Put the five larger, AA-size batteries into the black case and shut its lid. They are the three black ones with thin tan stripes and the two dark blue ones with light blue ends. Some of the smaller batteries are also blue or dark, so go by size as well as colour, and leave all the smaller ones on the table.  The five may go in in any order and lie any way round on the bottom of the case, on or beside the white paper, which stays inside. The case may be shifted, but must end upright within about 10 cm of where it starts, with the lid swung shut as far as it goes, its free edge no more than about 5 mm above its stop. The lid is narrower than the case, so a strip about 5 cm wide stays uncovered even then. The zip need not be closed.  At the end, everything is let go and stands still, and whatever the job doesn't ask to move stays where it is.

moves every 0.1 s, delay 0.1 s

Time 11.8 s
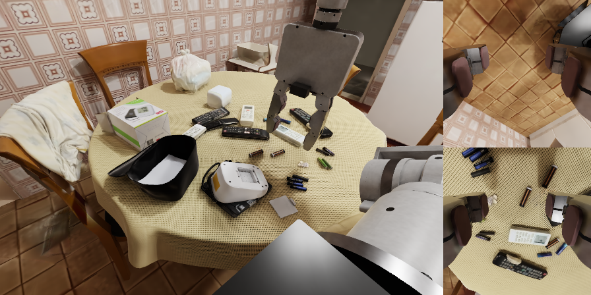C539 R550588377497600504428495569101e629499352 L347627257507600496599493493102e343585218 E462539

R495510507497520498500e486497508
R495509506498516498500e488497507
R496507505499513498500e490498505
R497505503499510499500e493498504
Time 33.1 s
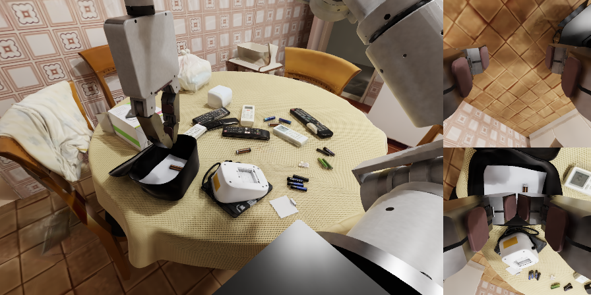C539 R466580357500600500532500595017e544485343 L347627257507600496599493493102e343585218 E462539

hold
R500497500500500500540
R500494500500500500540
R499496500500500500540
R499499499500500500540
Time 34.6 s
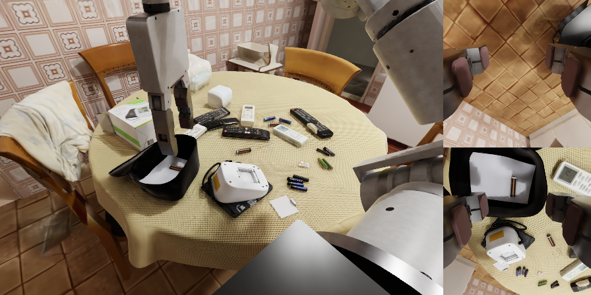C539 R472579364501600501526499597101e549484345 L347627257507600496599493493102e343585218 E462539

R562514541501483499500e557496517
R565517535500482500500e561499515
R563519526498481500500e561503513
R558521517498482500500e555506510
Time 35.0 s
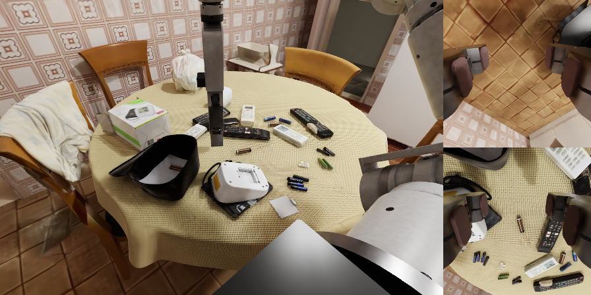C539 R500586382502600502496498600101e574483352 L347627257507600496599493493102e343585218 E462539

R548521510498485501500e549507506
R535516504498488501500e537507504
R521510501499493501500e522505502
R508504500e509502501
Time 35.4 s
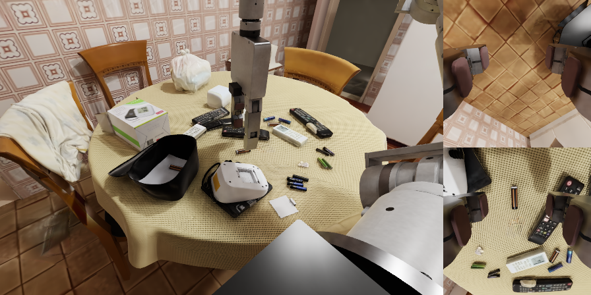C539 R518594386501600500475500597101e592485355 L347627257507600496599493493102e343585218 E462539

hold
hold
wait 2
R499500499500500500460
R499501498500500500460
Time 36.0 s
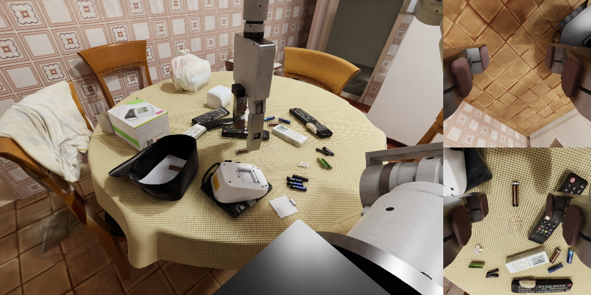C539 R519594386500600500474500597078e594486355 L347627257507600496599493493102e343585218 E462539

R499507499500500500477
R499512499500500500473
R499514498
R498514497499500500506
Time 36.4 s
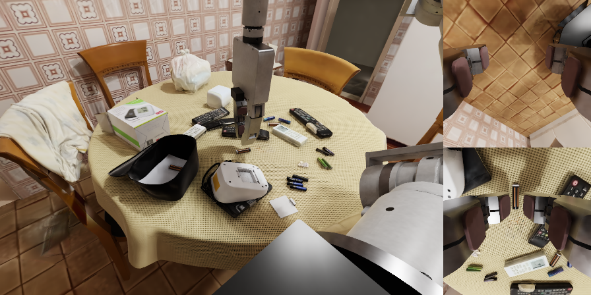C539 R518597385500600500473500596031e594486356 L347627257507600496599493493102e343585218 E462539

R499509498
R500510499
R499513499
R500509499500501499508
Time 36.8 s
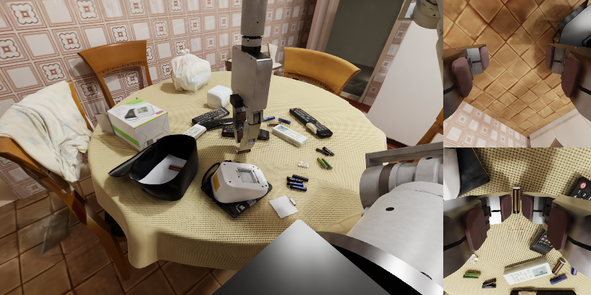C539 R518602385500600499472500596031e594487357 L347627257507600496599493493102e343585218 E462539

R500508499
R500511500
R501510500500500500508
R501508499
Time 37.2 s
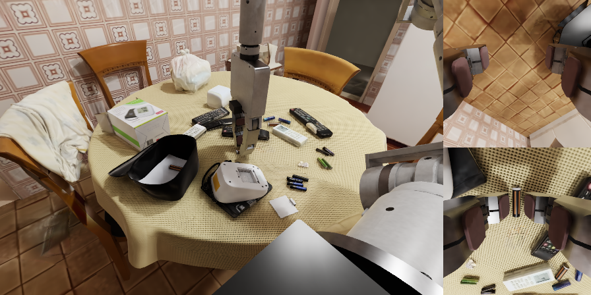C539 R518606384500600500473500596035e594488358 L347627257507600496599493493102e343585218 E462539

R500505499
R500504500
R500502500500501500506
R500502500
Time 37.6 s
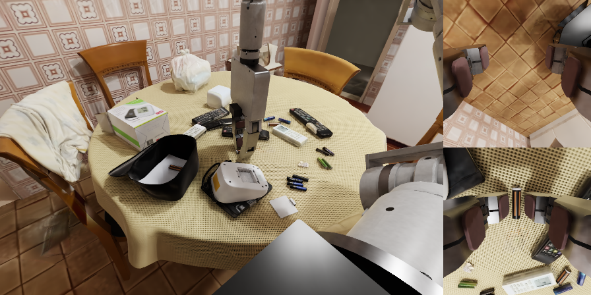C539 R518608384500600500473500596034e594489359 L347627257507600496599493493102e343585218 E462539

hold
R500500499500500500508
R500500499500500500487
R500500500500500500486
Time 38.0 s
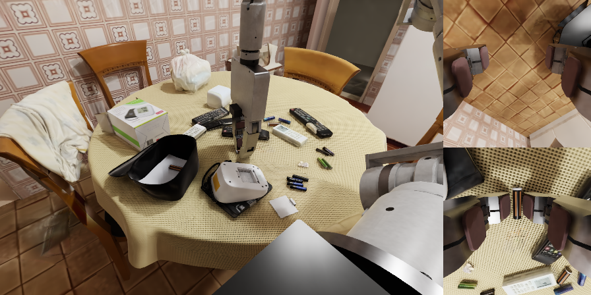C539 R518609384500600500473500596026e594489359 L347627257507600496599493493102e343585218 E462539

hold
R500500500500500500510
hold
hold
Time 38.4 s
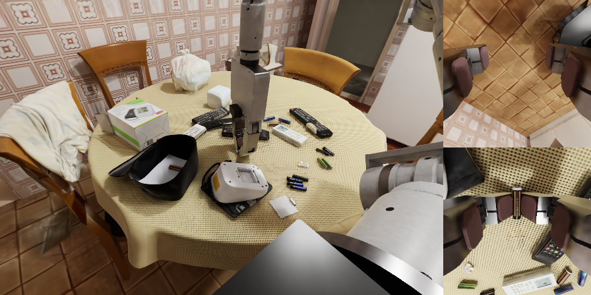C539 R518609384500600500473500596017e594489359 L347627257507600496599493493102e343585218 E462539

R500500500500500500507
hold
hold
R500500500500500500506
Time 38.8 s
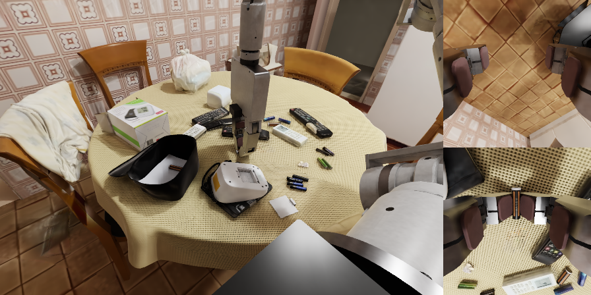C539 R518609384500600500473500596018e594489359 L347627257507600496599493493102e343585218 E462539

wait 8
R500499500
R501498500
R500497500
R500495500
R500492500
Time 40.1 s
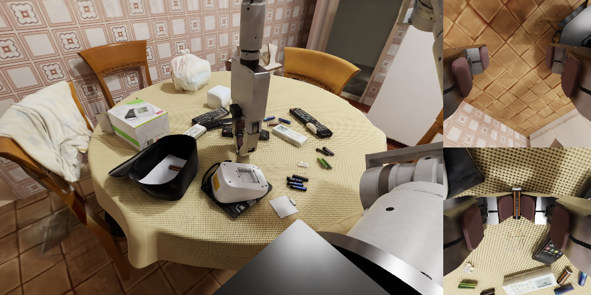C539 R518609384500600500473500596017e594489359 L347627257507600496599493493102e343585218 E462539

R500489500
R500488500
R499488500
R499488500
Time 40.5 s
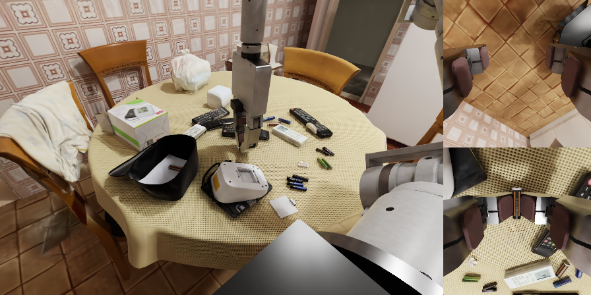C539 R519604385501600500474500597017e594488358 L347627257507600496599493493102e343585218 E462539

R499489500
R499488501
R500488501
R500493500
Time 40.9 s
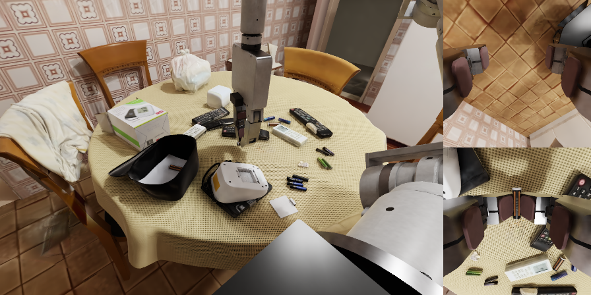C539 R518600385501600500474500597017e594487357 L347627257507600496599493493102e343585218 E462539

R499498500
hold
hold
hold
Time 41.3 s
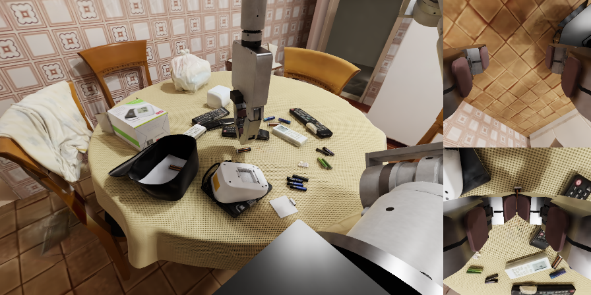C539 R518599385501600500474500597016e594486356 L347627257507600496599493493102e343585218 E462539

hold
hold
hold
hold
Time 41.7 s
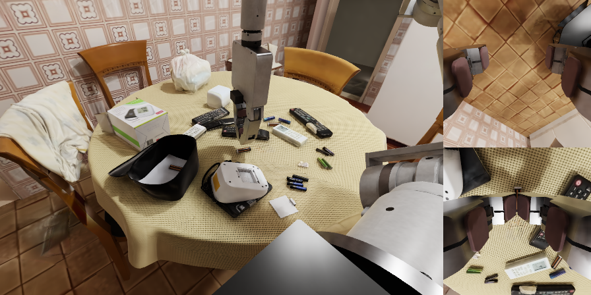C539 R518599385501600500473500596017e594486356 L347627257507600496599493493102e343585218 E462539

hold
R500498500500500500540
R500496500500500500540
R500496500500500500540
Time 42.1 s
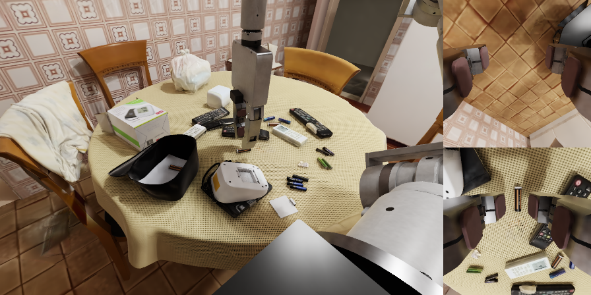C539 R518598385501600500473500596052e594486356 L347627257507600496599493493102e343585218 E462539

R500495500500500500540
R499495500500500500527
R499495500500500500509
R500496500
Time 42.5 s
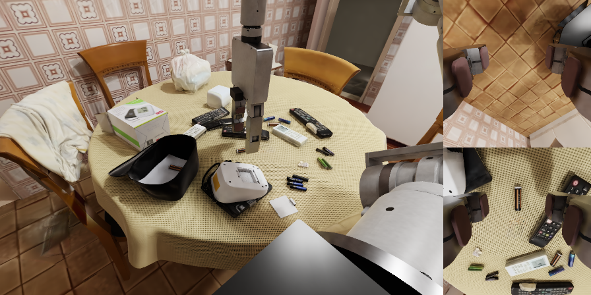C539 R518596385501600500473500596101e593486356 L347627257507600496599493493102e343585218 E462539

R500496500
R500497500
hold
hold
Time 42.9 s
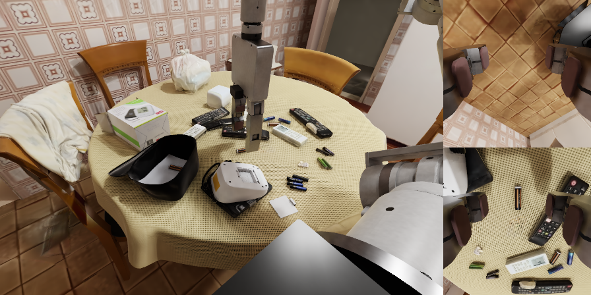C539 R518595385501600500473500596101e593486355 L347627257507600496599493493102e343585218 E462539

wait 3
R500501500500500500460
R500501500500500500460
R500505500500500500477
R501509501500500500476
